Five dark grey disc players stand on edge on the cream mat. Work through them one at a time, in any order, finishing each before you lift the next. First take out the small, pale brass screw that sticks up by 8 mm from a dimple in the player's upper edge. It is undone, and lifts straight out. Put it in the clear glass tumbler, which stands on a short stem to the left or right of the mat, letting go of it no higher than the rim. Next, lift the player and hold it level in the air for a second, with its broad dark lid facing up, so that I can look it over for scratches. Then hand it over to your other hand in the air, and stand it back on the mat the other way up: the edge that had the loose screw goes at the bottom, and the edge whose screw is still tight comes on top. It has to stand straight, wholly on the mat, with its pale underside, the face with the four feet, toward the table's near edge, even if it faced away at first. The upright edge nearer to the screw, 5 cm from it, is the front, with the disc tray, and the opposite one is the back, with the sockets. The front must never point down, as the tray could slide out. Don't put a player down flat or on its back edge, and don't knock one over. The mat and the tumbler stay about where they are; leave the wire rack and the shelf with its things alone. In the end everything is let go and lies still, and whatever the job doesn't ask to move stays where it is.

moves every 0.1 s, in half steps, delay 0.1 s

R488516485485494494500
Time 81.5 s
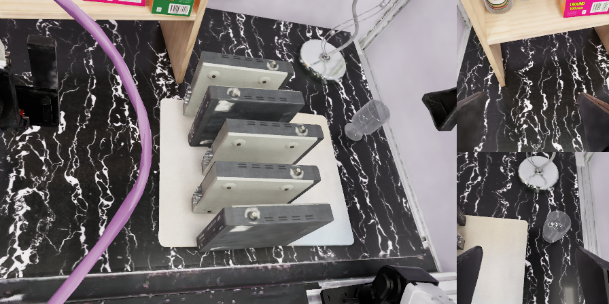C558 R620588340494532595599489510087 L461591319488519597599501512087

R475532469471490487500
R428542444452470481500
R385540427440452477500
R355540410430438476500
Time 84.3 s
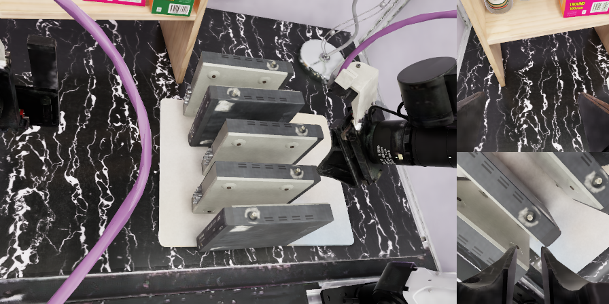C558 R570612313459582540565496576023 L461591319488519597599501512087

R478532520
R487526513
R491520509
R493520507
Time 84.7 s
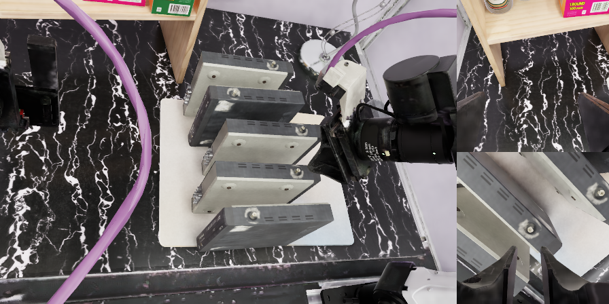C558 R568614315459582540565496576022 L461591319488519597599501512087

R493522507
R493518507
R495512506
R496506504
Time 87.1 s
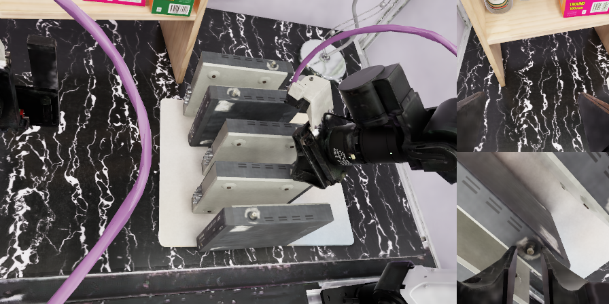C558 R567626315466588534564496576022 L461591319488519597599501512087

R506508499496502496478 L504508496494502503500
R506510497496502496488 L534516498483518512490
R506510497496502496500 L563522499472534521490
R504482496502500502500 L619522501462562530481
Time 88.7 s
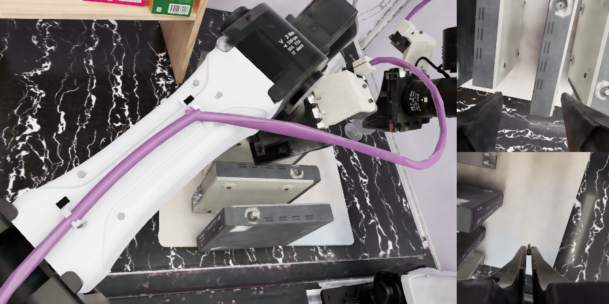C558 R603617343487584553596498526005 L549612317552584518525505403056

R649488641519560506496 L541566476486520517500
R647504645520554502496 L509534477491510509500
R647516647521546494496 L498508484496506504500
R609546625517530492496 L499500488
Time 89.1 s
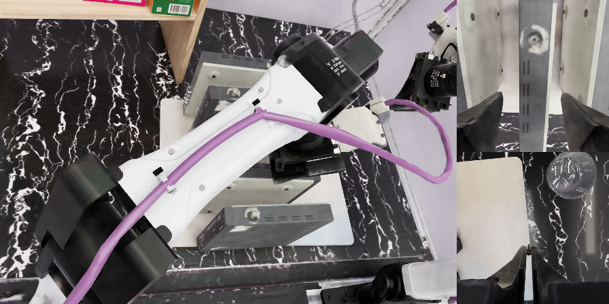C558 R628624362503585553600499495005 L557622315545589507514500401056

R575570605511518491496 L499498490
R539548567511508493496 L499498490
R518526538511504495496 L499498488
R510496519511502495496 L499498490
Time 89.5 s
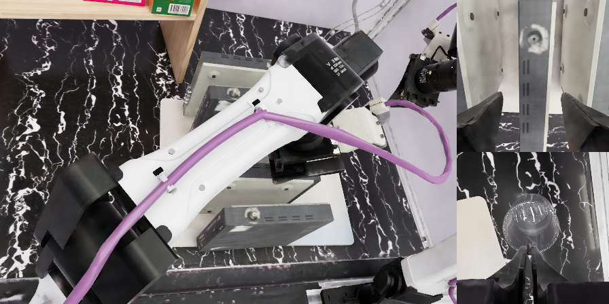C558 R639638375510586551599498485005 L557622315545589507514500401056

R508476517513502495496 L501498492
R508470517513502495496 L501496494
R509472513511502495496 L502496496
R509472513511502495496 L504496498
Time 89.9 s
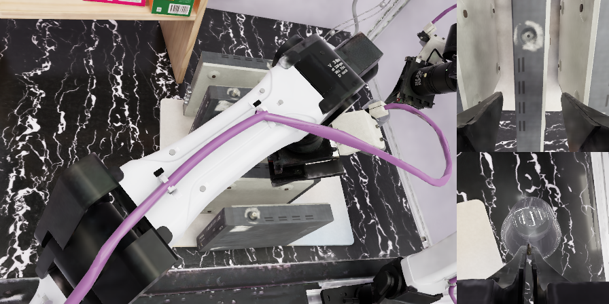C558 R639640375510585551599498485005 L556623314544590505513499401056

R507472513511502495496 L504496500
R507474511511502495496 L504496500
R505476509508502497496 L502496502
R505476507508502497496 L502496502
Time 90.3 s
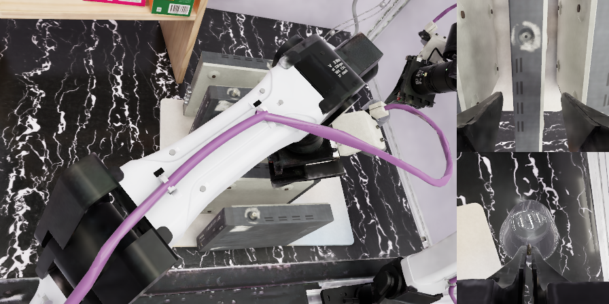C558 R639640376511584553599497485005 L557622313544589504512499401056

R502478504506500499496 L502496502
R500480502 L502496502
R500486502
R500492502
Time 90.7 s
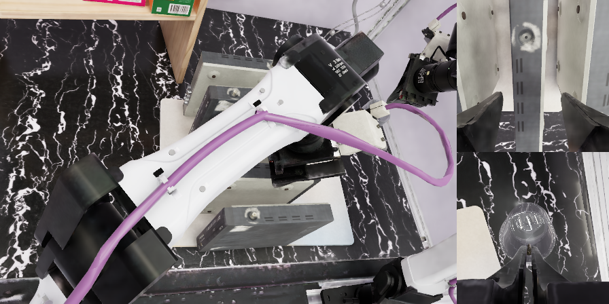C558 R640638377512583554599496484005 L557622313545589505512499401056

hold
hold
hold
hold
hold
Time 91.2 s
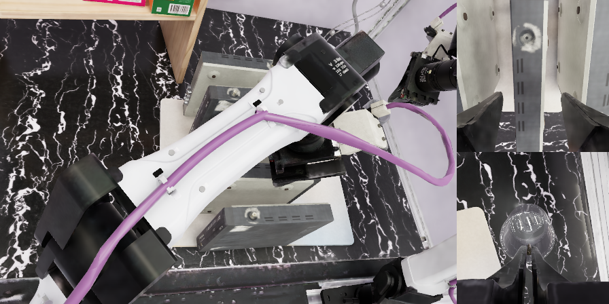C558 R640637377512582555599496484005 L557622314545589505512499401056

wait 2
R499518508502500500496 L500512504500500504500
R500534518504500500496 L501524508501500510500
R500562518 L501540510500500514500
R499594510 L499550510502498516500
R499608494492500501496 L495558508502498520500
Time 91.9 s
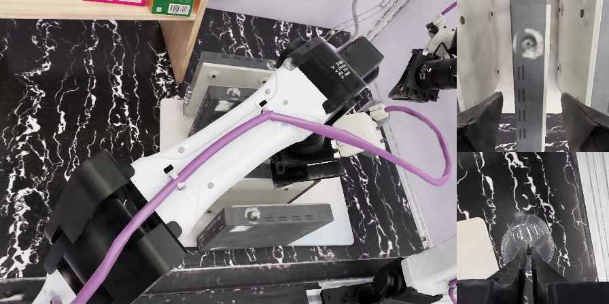C558 R640637380513579559599496484005 L558625314543590504512498401056

R497604488488500503496 L491566505502498520500
R499574492490500501496 L490570503500498520490
R499550494494500501496 L490572499498500520490
R499538494494500501496 L490550503500498514492
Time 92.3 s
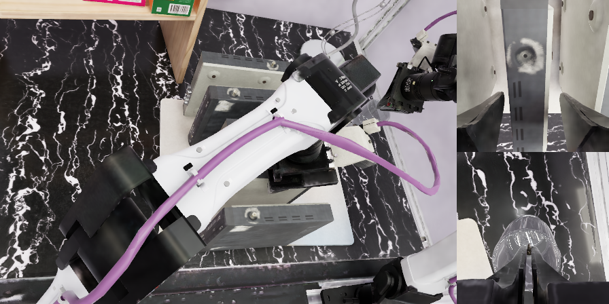C558 R640647379513581558599496484005 L558632314536593502511498401050

R499538490492500501496 L492532503503498510500
R498540486490500501496 L491520505503498506500
R498540486490500501496 L491516505503498506500
R498536486490500501514 L492516503501498506500
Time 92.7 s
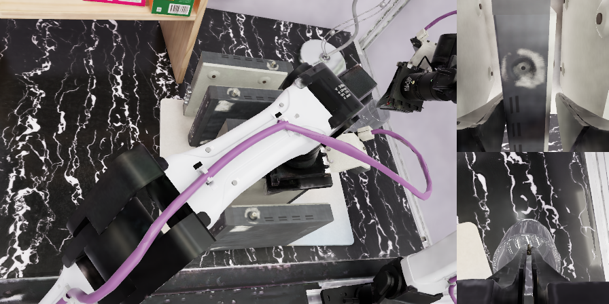C558 R640647380513580558599496484005 L558635314534594502511498401046

R499526490492500501510 L490516503501498506500
R499510490494500501509 L492514501501498506460
R498498486494500501500 L494510501502498504460
R489458487498494504500 L498502500500500502467
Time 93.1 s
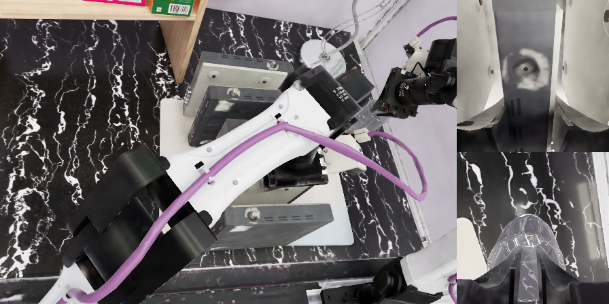C558 R640652378512583555599496484015 L557636314532595503511499401032

R481418488499488506500 L498504498498500500468
R454384477517460514500 L504476500503500492468
R429356468536434522500 L508452505507500487490
R401344431556408520500 L508426505508500481490
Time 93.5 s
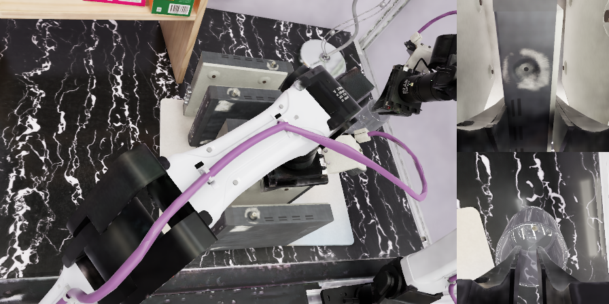C558 R637646377505583555600499493015 L557636314532595503511499401033

R384346403567394515500 L506400505511500475490
R369366395576384506506 L489376505511498473490
R358376404583380499506 L473354503511498471490
R357390408591380492528 L441330504521494472490
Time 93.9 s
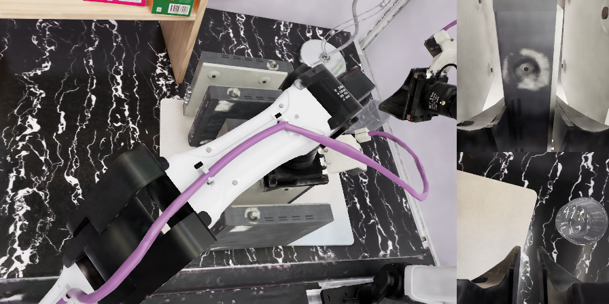C558 R622626362470564571593501538018 L557635313531595502512499401033

R360398404596384488525 L409312504529492473490
R362400398602388487540 L384300495543496479490
R367398395606392486526 L373302486552504488490
R375400390612398484536 L382312477563518491490
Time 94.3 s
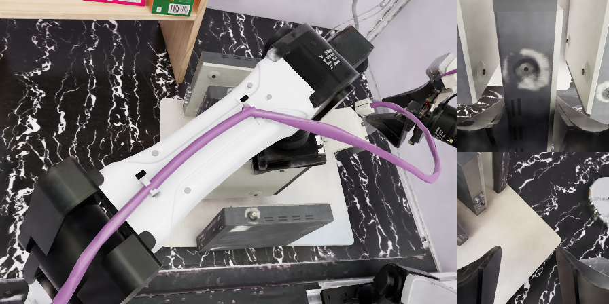C558 R605615347436536568562471573059 L546618314536592512515507401033

R382406384615402482520 L392326472571530496490
R391414377618408485513 L416330477580540491490
R399418372620412487500 L438328481588548484490
R410428369620418489500 L464332484595554476490
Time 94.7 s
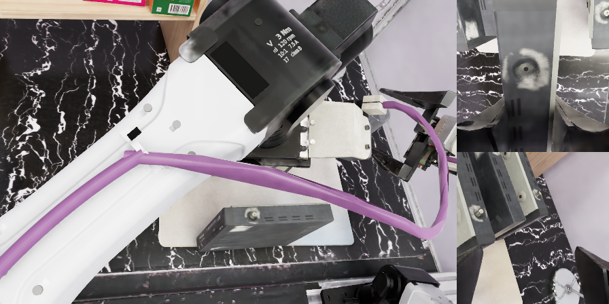C558 R589603332412512546524427564087 L530597309540587530502532405033

R418430368621422493500 L486332484598562469490
R433442380605432497500 L509328487605568461490
R446456391589442500500 L527318489612574454490
R464468424560460501500 L545318477619582445490
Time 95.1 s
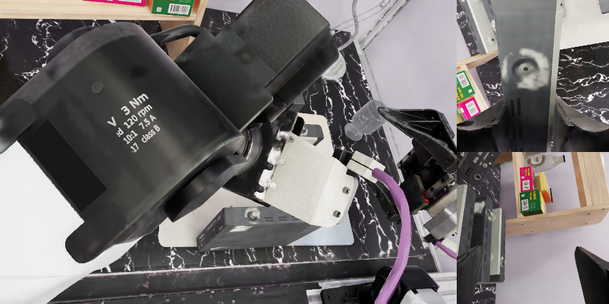C558 R577595315401498514505402519087 L523586302554574541479559422033

R477482449536474502500 L552314464626590437490
R491496473516486502500 L552322447628592430490
R496502483504492500500 L550324433631594424490
R498500486 L547340419627594421490
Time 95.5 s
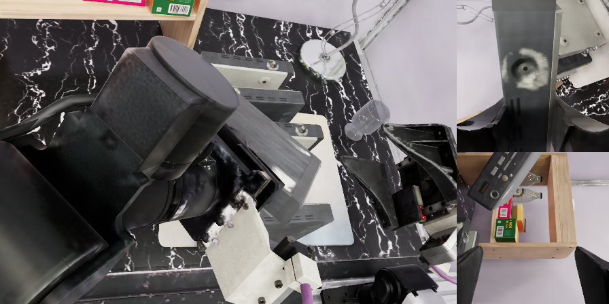C558 R574591308400496501504400499087 L526583297578550536468583454033

R497500488 L541352404625596421490
R497500488 L531374403613590426490
R497500488 L519394401602586431490
R497500490 L509428418577574442490
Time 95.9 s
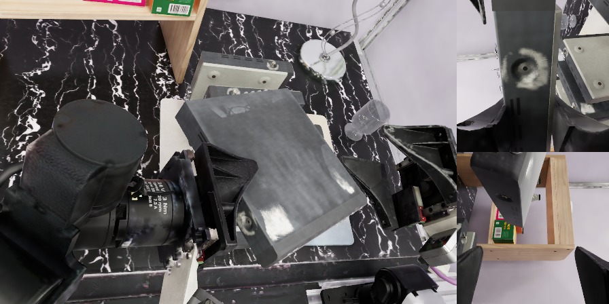C558 R574591308400496500504400497087 L531586291596522517481597484033

R499502494 L503458432557566454490
L500474450538552468490
L498476464524540479490
L497458472522528482490
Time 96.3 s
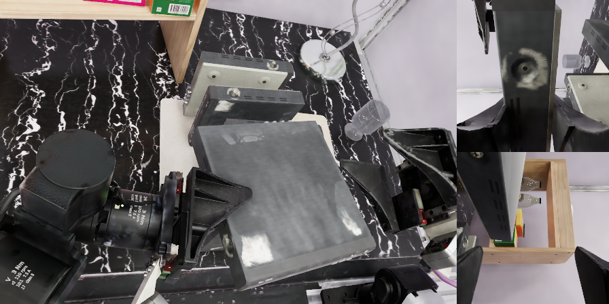C558 R573592307400496499504400498087 L533596287600507495493599487033

L496454479522518484490
L496444481526514487490
R500496500 L496438483532510487490
R500496500 L496432485534508486490
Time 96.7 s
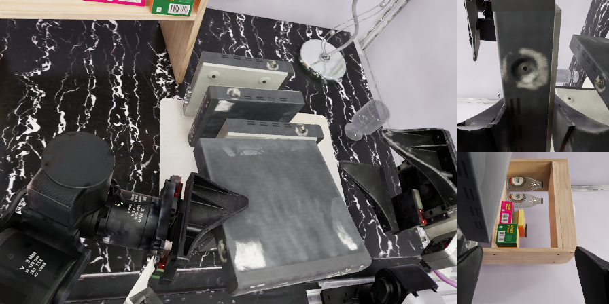C558 R573592306400496499504400499087 L534600286599505489493598481033

R500496500 L494432485536508486490
R500496500 L494430485536508486490
R500496500 L494432485536508486490
R500496500 L493436487536506488490
